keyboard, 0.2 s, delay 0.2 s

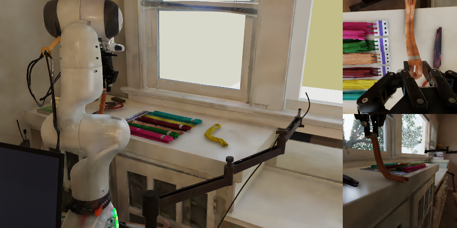R -294 362 1446, -1 100 -2, -85 0 53, 30. Camera 513, 0 32 95, 100 -1 0

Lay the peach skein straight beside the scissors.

> d18 f32 w28 x30
